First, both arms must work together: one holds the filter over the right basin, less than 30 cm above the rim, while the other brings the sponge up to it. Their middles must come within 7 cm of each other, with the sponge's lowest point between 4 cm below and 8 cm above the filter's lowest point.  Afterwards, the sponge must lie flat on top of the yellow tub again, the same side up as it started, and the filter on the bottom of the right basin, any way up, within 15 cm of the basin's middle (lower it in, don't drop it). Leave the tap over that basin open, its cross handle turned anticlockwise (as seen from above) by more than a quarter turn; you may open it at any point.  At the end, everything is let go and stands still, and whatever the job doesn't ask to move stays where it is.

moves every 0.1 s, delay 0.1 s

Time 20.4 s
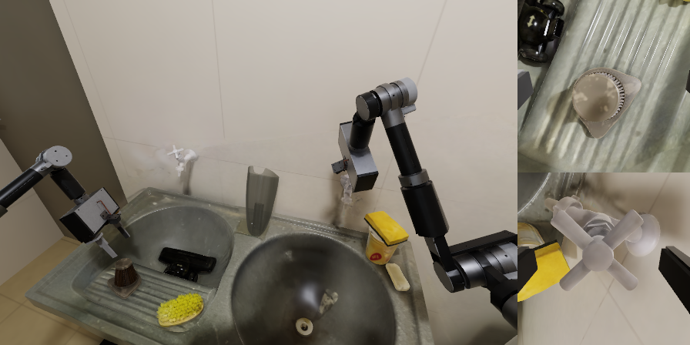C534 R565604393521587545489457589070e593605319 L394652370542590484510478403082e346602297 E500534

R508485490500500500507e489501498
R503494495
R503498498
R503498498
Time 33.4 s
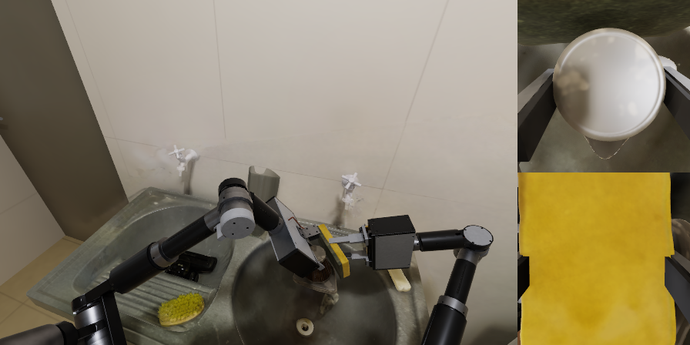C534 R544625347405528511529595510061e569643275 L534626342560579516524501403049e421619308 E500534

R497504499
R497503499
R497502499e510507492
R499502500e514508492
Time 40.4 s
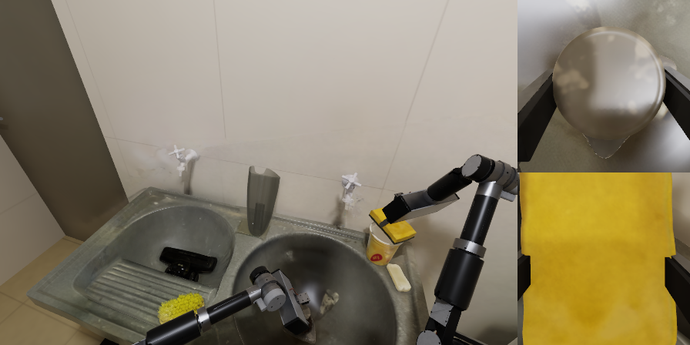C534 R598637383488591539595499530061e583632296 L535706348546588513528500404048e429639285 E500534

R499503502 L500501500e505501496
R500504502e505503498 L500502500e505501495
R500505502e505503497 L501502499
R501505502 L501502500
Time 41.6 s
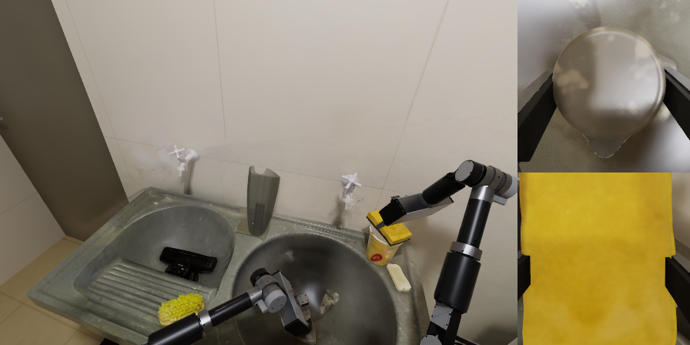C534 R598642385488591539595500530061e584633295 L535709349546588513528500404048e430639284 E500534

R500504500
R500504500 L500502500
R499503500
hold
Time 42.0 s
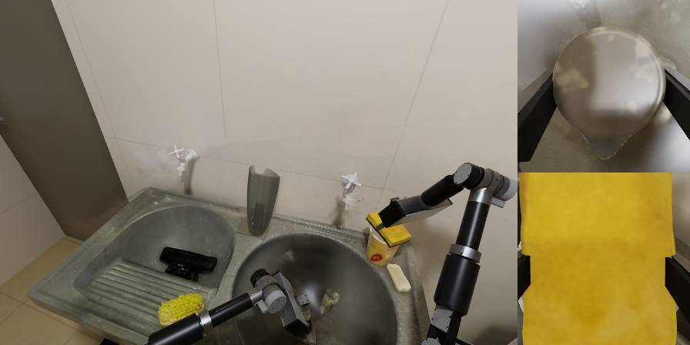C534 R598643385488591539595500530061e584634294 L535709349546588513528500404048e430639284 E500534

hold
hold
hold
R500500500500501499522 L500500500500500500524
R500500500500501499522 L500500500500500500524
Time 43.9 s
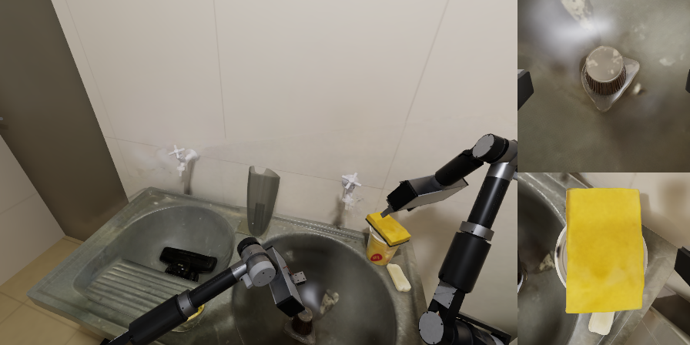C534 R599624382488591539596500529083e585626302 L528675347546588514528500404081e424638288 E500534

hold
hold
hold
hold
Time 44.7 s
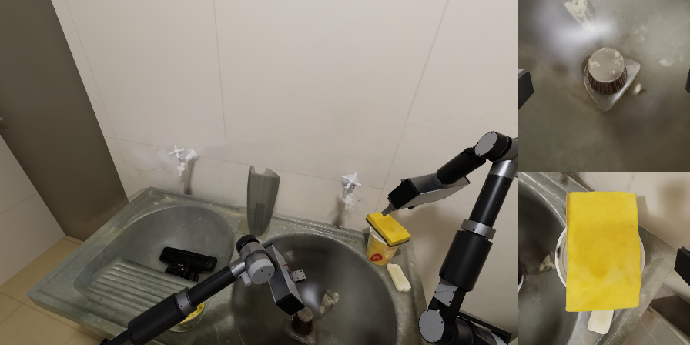C534 R599624382488591539596500529083e586626303 L528675347546588514528500404081e424637289 E500534

hold
hold
hold
hold
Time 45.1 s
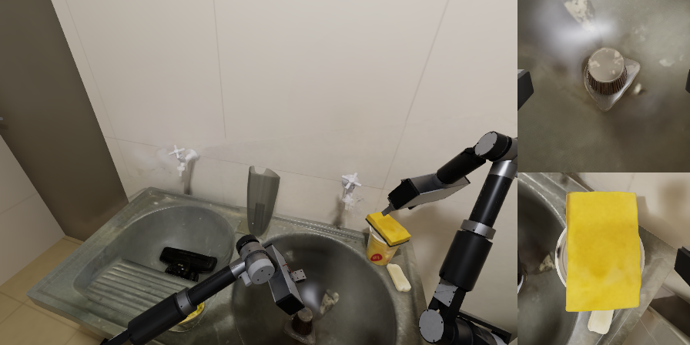C534 R599624382488591539596500529083e586626303 L528675347546588514528500404081e424637289 E500534

done
